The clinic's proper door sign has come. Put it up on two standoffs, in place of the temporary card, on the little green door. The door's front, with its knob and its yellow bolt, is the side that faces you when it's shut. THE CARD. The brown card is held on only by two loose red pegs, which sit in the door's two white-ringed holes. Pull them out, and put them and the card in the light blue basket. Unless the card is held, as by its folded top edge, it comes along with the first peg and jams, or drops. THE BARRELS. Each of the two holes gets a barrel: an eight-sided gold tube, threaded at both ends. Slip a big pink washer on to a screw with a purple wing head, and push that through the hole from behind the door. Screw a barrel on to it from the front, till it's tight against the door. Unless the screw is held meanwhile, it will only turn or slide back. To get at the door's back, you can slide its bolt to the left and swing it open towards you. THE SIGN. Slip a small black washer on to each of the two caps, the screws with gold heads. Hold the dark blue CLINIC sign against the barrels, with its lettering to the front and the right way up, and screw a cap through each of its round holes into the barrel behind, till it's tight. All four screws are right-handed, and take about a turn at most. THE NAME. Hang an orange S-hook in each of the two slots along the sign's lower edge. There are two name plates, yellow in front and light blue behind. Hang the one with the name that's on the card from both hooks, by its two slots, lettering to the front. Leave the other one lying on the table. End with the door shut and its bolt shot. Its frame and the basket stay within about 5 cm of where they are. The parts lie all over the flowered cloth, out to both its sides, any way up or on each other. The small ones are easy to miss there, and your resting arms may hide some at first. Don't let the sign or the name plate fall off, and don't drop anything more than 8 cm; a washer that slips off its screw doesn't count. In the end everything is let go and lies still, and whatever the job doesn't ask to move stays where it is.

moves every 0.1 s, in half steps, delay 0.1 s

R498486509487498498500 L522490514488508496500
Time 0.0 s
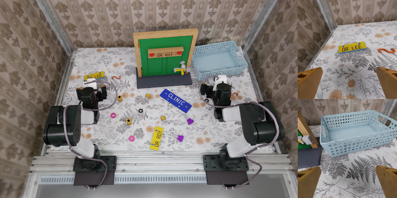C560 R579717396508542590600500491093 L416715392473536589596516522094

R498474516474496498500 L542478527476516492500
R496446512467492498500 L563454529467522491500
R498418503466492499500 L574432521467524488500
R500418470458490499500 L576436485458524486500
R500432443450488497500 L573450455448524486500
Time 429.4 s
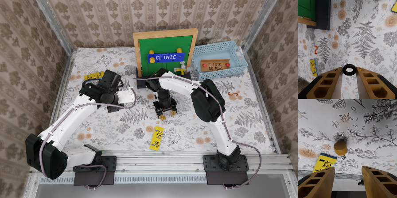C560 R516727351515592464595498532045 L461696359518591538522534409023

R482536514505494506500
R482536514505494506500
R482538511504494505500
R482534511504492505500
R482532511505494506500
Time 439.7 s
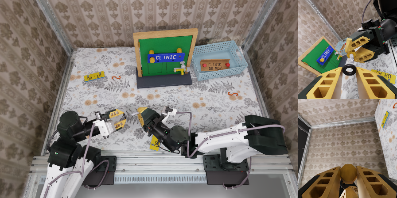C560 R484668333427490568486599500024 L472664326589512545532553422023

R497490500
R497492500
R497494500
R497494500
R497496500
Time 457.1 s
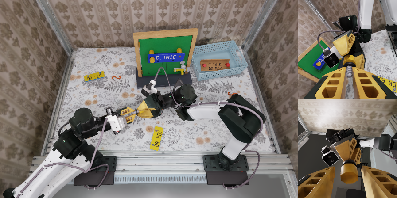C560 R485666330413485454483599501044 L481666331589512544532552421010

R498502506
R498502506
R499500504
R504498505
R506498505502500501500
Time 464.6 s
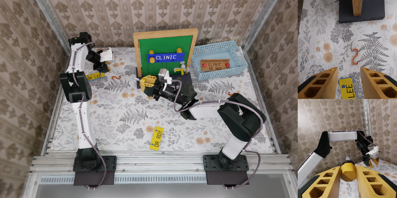C560 R486670368408480535532516594024 L436714426550585518510515402038

R526490509518520493490 L485554456470506500500
R528492513520524490490 L492538454472504497500
R529492514524526488490 L496528455474504498500
R530494517525526486490 L498524456475502496500
R527492510520520490490 L499524457475502496500
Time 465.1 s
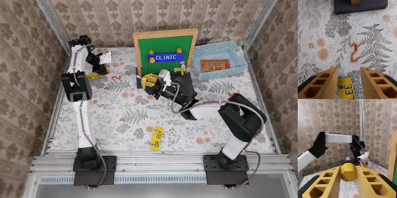C560 R488670372411481542542503591024 L434720426549586515507513401038

R527494510518520489490 L499524457475502496500
R527494510518520489490 L499524457475502496500
R529494511520522487490 L500522460475502496500
R529494511522524487490 L502514464478500496500
R527492507517520490490 L503504470484500498500
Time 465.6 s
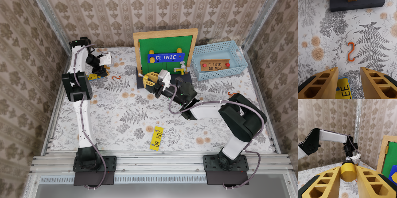C560 R490671375414482549551491586024 L433723424549586510507508401038

R524490501513514492490 L505498474487500498500
R520488497508510496490 L503496482491500498500
R519488494507506498490 L503496490
R519488494506506499490 L501496498
R518488493504504498490
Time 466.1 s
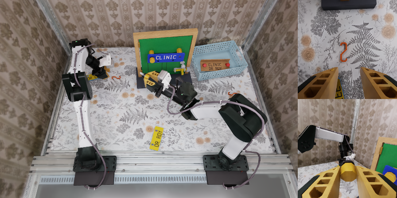C560 R491672376416483552555485582024 L434723420550586504507501400038

R514488495
R508490499 L502504501
R504502501 L502506501
R502508501 L502504501
R500506500 L502504501
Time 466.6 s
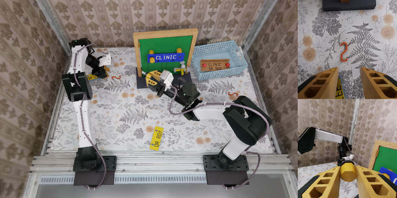C560 R493669375417482553556483581024 L434722420550586504507501400038

L502504501
hold
hold
R508502509509510494490
R516504519521520486490 L499502502
R523508527527530477490
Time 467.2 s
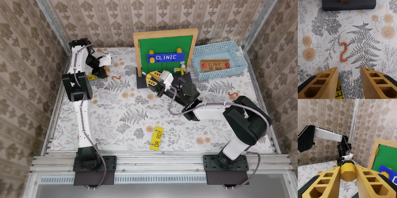C560 R494671376418483555557481580024 L434722420550586504507501400038

R527508530532534474490
R529510531533536469490
R532510531532536467490
R533508532531536465490
R535508531530536463490
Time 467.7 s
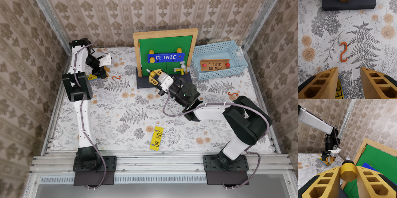C560 R498673381426485565565460565024 L434722420550586504507501400038

R536508529530536463490
R535510526529534461490
R535512526527534460490
R536510525525534459490
R538508523525534459490
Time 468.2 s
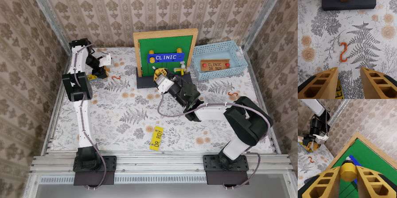C560 R505676387438489578562433540024 L434723420550586504507501400038

R538508523524532458490
R540508523522532457490
R542510521521532456490
R541510518521532456490
R540510517519530454490
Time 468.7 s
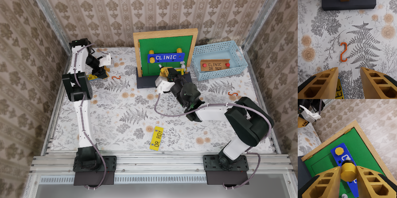C560 R512678391452492587547413518024 L434723420550586504507501400038

R540510517517530453490
R542508517516530452490
R542508514516530452490
R543508512514530451490
R542508511511528451490
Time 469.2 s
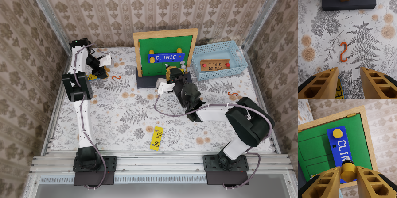C560 R519680394466495594521402503024 L434723420550586504507501400038

R544508511511528451490
R544506511510528450490
R543508509508528449490
R543508509505526449490
R543508512505526449490
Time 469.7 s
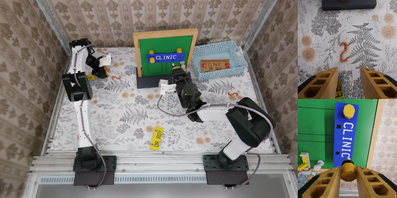C560 R527682396480498598489401496024 L434723420550586504507501400038

R534504521504520461490
R521502526503514472490
R510502527502508481490
R500500530501506488490
R495500531502504491490
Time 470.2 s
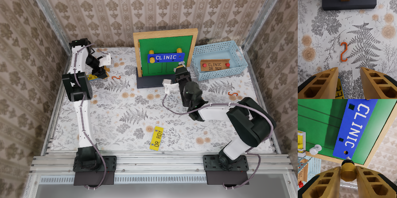C560 R534683398491499600468405496023 L434723420550586504507501400038

R491502533500502493490
R491506533499502494490
R491506533499502494490
R488504526
R486506519
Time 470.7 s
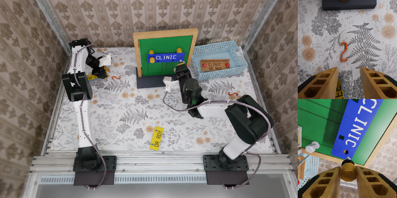C560 R535682402493499600464407497023 L434723420550586504507501400038

R485506516
R485504516
R484504515
R485504516
R489504512
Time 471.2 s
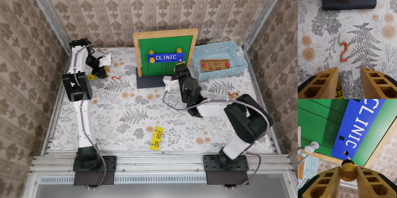C560 R534682403494499600463407497023 L434723420550586504507501400038

R492504507
R496500502
R496498502
hold
hold
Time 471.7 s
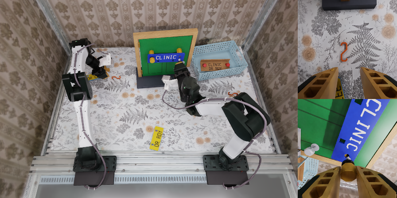C560 R533683404494500600462407497023 L434723420550586504507501400038

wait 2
L508522506
L513540512
L518554513
L515548506
L516544505
L518534506
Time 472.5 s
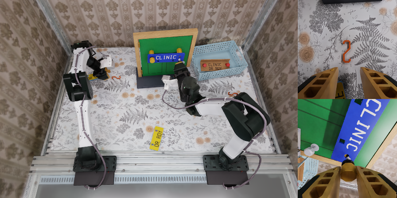C560 R533683404494500600462407497023 L433728423550587505507502400038

L522532504
L522534501
L521532498
L518530499
L518528499
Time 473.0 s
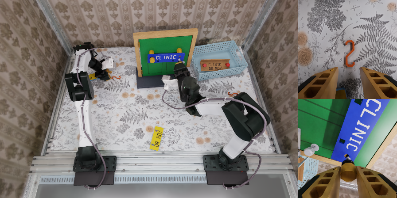C560 R533683404494500600462407497023 L435733424550587506507504400038

L518528499
L518524496
L516518495
L516512495
L515512494
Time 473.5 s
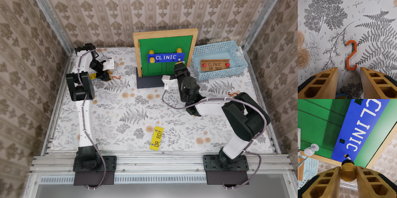C560 R533683404494500600462407497024 L435735425550587507507504400038

L516512492
L516510492
L513510492
L508504496
hold
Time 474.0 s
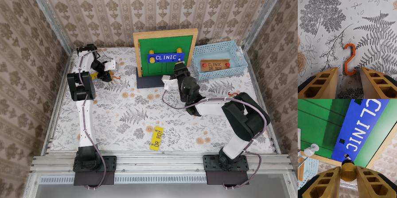C560 R533683404494500600463407497024 L437736424550587505507502400038

hold
hold
hold
L498502499501500498463
L498500499501500498463
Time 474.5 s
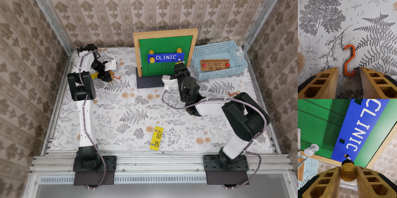C560 R533683404494500600463407497024 L437737424550586505507501400028

L497502500502500501483
L496502499500500503484
L496502499502500504484
L496502499
L496502499
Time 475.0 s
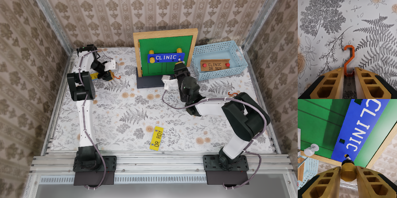C560 R533683404494500600463407497024 L438736424552585505508501400017

L496502499
L496502499
L496502499
L496502499
L496502499
L496502499
R503500502 L496502499
R506502502 L496502499
R509502504 L496502499
R511504506 L496502499
R506504505 L496502499
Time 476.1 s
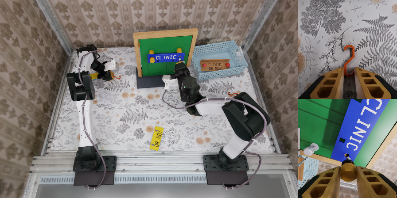C560 R534683404494499600463407497024 L438736424552585505508501400017

R502504504 L496502499
R499504504 L496502499
R499504504 L496502499
R499500504 L496502499
R501498506 L496502499
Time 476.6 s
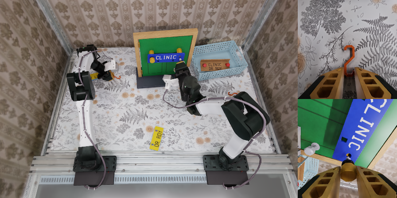C560 R535684405494500600462407498024 L438736424552585505508501400017

R500496507 L496502499
R500496507 L496502499
R499496504 L496502499
R499496502 L496502499
R499496502 L496502499
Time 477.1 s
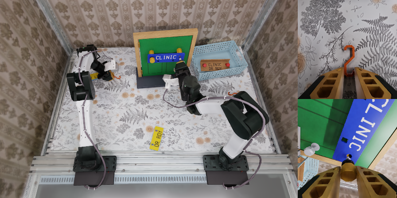C560 R535684406494500600462407498024 L438736424552585505508501400017

R500496503 L496502499
R500496503 L496502499
L496502499
L496502499
L496502499
L496502499
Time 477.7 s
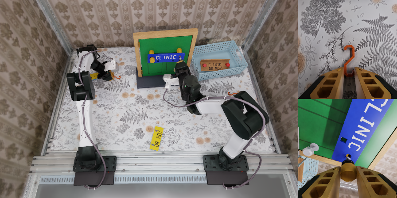C560 R535684406494500600463407497024 L438736424552585505508501400017

R499498502500500517490 L496502499
R499498502498500533490 L496502499
R499498504497498545490 L496502499
R499500504496498552490 L496502499
R499502504494498555490 L496502499
R499504504494500558490 L496502499
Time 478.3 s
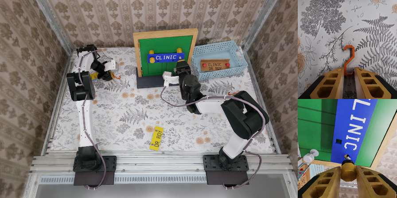C560 R534683407493499600483401498023 L438736424552585505508501400017

R499502504494500558490 L496502499
R499504504494500558490 L496502499
R502504504494498558490 L496502499
R502504504494498558490 L496502499
R502504504494498558490 L496502499
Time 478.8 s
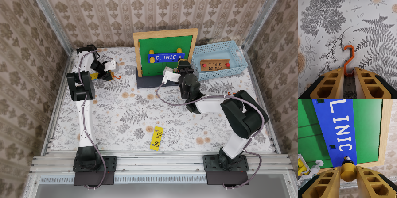C560 R534683407493500600518402501023 L438736424552585505508501400017

R501502506493500560490 L496502499
R501502506493500560490 L496502499
R502502507494500558490 L496502499
R502502507493500557490 L496502499
R504502508493500557490 L496502499
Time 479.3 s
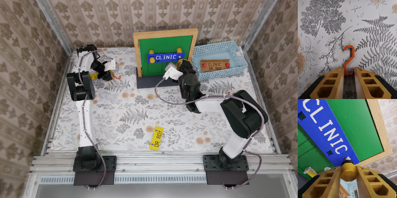C560 R533683408493500600551414504023 L438736424552585505508501400017

R501502508497500510490 L496502499
R501504508501502461490 L496502499
R501504508504504421490 L496502499
R501504508508504396490 L496502499
R501504508509504384490 L496502499
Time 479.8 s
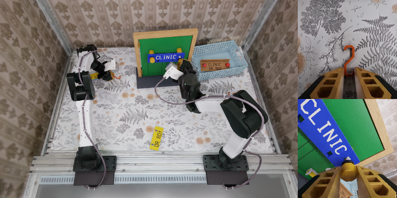C560 R534683408493500600547412503024 L438736424552585505508501400017

R501506508508504379490 L496502499
R501506508509504377490 L496502499
R501506508509504374490 L496502499
R500506507506502408490 L496502499
R500506507503502440490 L496502499
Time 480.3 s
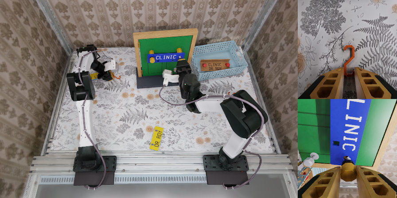C560 R534683408494499600488401498024 L438736424552585505508501400017

R501506506501502466490 L496502499
R501504506501500478490 L496502499
R500502503501500486490 L496502499
R500502503500500490490 L496502499
R499500502500500493490 L496502499
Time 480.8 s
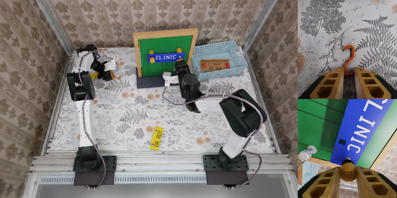C560 R534683409493499600465406497023 L438736424552585505508501400017

L496502499
L496502499
L496502499
L496502499
R500498500 L496502499
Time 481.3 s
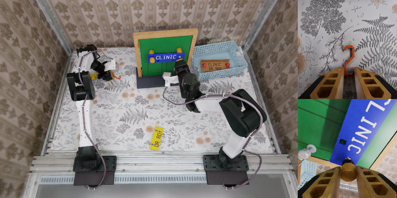C560 R534683409493499600462407497023 L438736424552585505508501400018

L496502499
R502496501 L496502499
R502496501 L496502499
R502494501 L496502499
R500494500 L496502499
R500492500 L496502499
R501490498 L496502499
R501490498 L496502499
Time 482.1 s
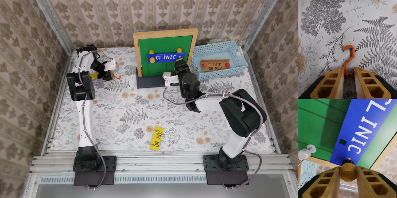C560 R534683409493499600462408497023 L438736424552585506508501400017

R501490498 L496502499
R501490498 L496502499
R501490498 L496502499
R501490498 L496502499
R501490498 L496502499
R502492497 L496502499
R502492497 L496502499
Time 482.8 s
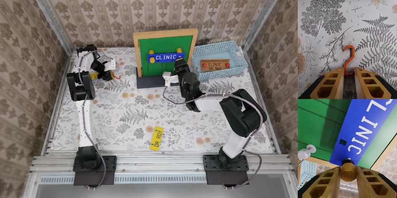C560 R534683410493500600462408497023 L438736424552585506508501400017

R502492497 L496502499
R502492497 L496502499
R502492497 L496502499
R502492497 L496502499
R501492498 L496502499
R501492498 L496502499
R501492498 L496502499
R501494498 L496502499
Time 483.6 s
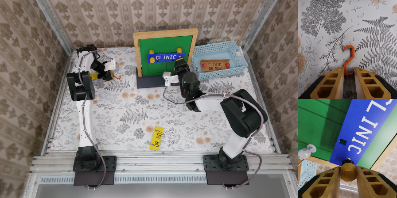C560 R534683409493501600462408498023 L438736424552585506508502400017

R501492498 L496502499
R501494498 L496502499
R501494498 L496502499
R501494498 L496502499
R501494498 L496502499
R501494498 L496502499
R501494498 L496502499
R501496498 L496502499
R501496498 L496502499
L496502499
L496502499
L496502499
R500496500 L496502499
R500496500 L496502499
R503494500 L496502499
R500494500 L496502499
R502494501 L496502499
R502496501 L496502499
R502494501 L494502498
R502496501 L496502499
R502496501 L496502499
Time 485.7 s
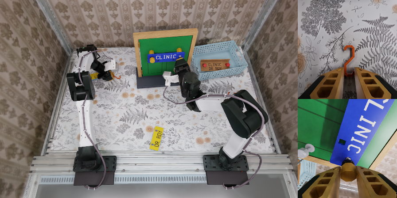C560 R534682409493500600462407497023 L438736424552585506508502400017

L496502499
L496502499
L496502499
L496502499
L496502499
L496502499
R500500503498500516490 L496502499
R500500503496500532490 L494502498
R499500504495500546490 L496502499
R499498504495500554490 L496502499
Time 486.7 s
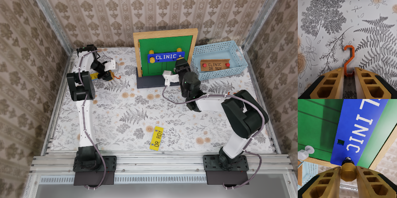C560 R534682409493500600470405498023 L438736424552585506508502400017

R500498507495500556490 L496502499
R500498507494500558490 L496502499
R498498509494500558490 L496502499
R498498509494500558490 L496502499
R500498510494500558490 L494502498
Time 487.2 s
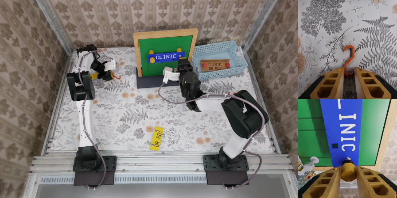C560 R534682409493500600504400500023 L438736424552585506508502400017

R499498512493500560490 L496502499
R499496512493500560490 L496502499
R500496513493500560490 L496502499
R499498514494500558490 L494502498
R500500513494500558490 L496502499
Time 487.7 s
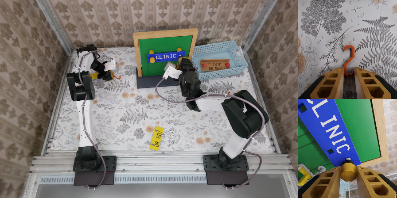C560 R534682409493500600539408503023 L438736424552585506508502400017

R500502513493500557490 L496502499
R499504514491500558490 L494502498
R499504514496502509490 L496502499
R499504514500502460490 L496502499
R499506514504504421490 L494502498
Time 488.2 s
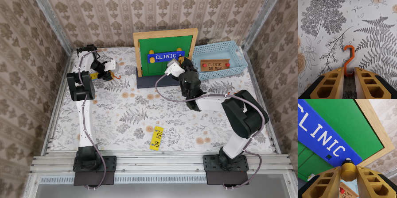C560 R534681410493500600561421505024 L438736424552585506508502400017

R499506514506504398490 L496502499
R499506514507504383490 L494502498
R499508514508506379490 L496502499
R499508514508506376490 L496502499
R499508514509506374490 L496502499
